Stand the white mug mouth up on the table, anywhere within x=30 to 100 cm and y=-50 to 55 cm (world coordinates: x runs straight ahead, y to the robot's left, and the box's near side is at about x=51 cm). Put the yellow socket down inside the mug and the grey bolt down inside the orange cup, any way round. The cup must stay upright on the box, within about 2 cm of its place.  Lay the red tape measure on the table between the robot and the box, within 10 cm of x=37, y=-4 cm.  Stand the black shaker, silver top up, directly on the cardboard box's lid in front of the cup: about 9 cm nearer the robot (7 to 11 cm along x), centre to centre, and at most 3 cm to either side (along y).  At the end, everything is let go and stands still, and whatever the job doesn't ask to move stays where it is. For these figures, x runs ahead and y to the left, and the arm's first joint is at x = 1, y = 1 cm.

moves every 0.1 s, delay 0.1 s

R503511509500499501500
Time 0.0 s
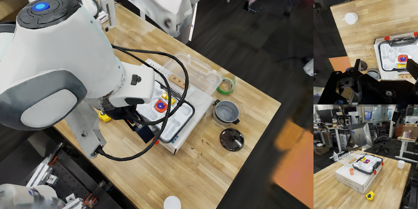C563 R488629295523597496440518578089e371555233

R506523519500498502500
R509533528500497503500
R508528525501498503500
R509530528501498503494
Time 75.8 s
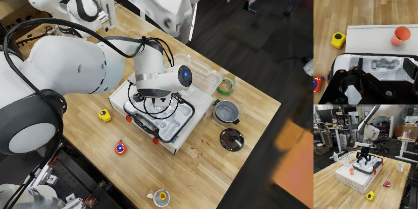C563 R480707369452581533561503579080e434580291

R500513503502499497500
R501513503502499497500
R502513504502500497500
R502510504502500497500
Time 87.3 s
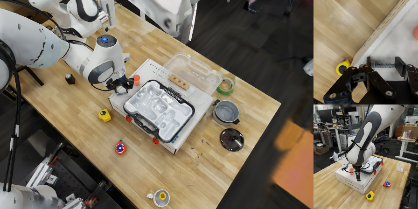C563 R456723378501600501600499503052e404578309

R498499498
R498499498
R498499498
R498499499
R498498499
R498498499
R498499499
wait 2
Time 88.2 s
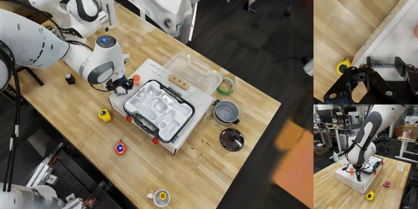C563 R456723377501600501600499503052e404578308

hold
R500499502
R500499502
R500499502500500501514
R500499502500500501510
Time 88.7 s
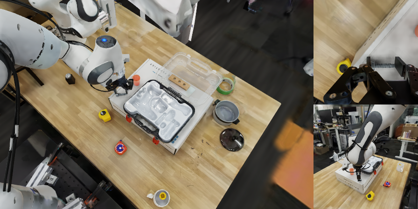C563 R456723377500600501600500503052e404578308

R500499502500500501510
hold
hold
hold
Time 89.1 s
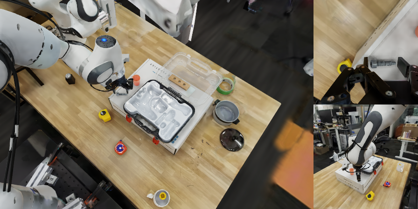C563 R456723377500600501600500503062e404578308

hold
hold
hold
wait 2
R500497500497492497500
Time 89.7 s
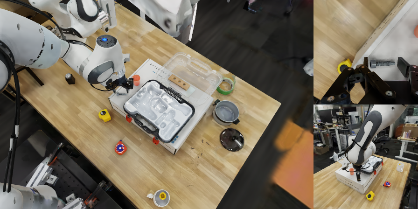C563 R456722377500600501600500502062e404578308

R500492499495485495500
R500491499493479492500
R501491497492476491500
R502492496491475490500
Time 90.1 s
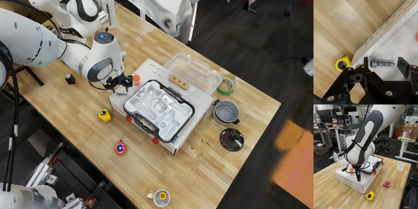C563 R455721378503600498599498515062e403577308

R503494495491474490500
R503495494491474489500
R503496494491474489500
R503497493491474489500
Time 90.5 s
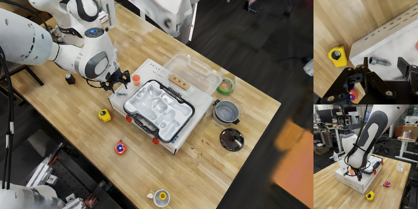C563 R455719378512599493591492539062e399577309

R502499492490474490500
R502500492491474490495
R502500492491474489495
R502501492491473489495
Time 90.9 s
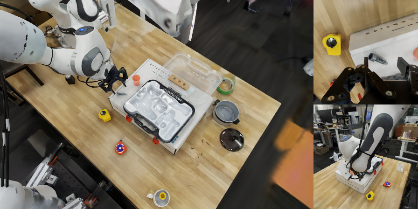C563 R454718378522597489578489561059e396577309

R501502494492473489500
R501503496492472489500
R501504497493472490500
R501506498493472490500
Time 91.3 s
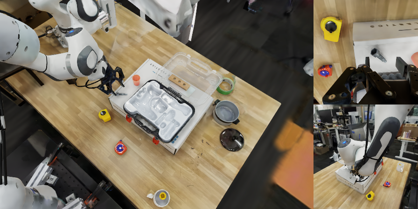C563 R454718376534593487560490579056e392577309

R501507498494472490500
R500508498494472490490
R499509498494472490490
R497510498493472491487
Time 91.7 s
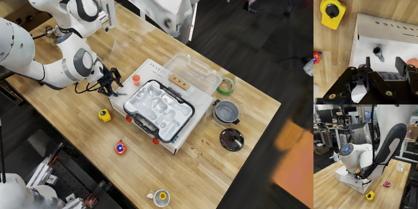C563 R454719375544589490538492592050e387577310

R496511498493471491495
R497509499495478493500
R497509499495478493495
R497509500495477493495
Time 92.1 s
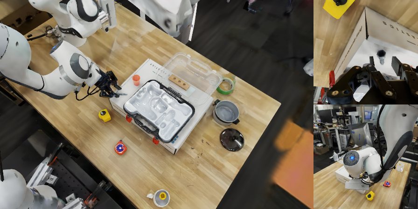C563 R453721375553585495516497599040e382579312

R497507500496481495500
R497506499498487497500
R497504500499491498500
R498502501500493499500
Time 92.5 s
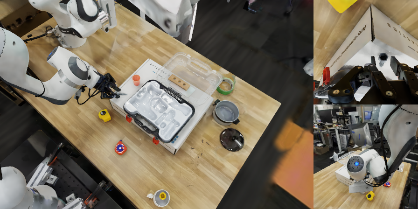C563 R453723375557582498503500600036e378581313

R498502501500494500500
R498502501501494500500
R498502500500496500500
R498502499
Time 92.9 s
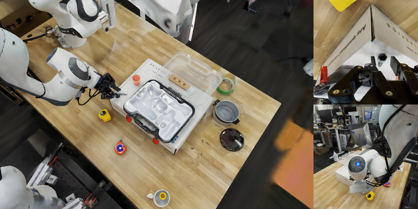C563 R453723375557582501499500600036e378582313

R498501500
hold
hold
hold
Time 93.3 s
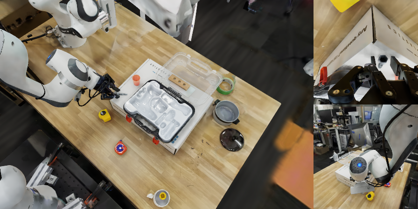C563 R452723375558582501497501600036e377582313

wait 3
R502500500
R503500500
R503500500501500500464
R503500501501500500464
R502501500500500500466
R501501500500500500476
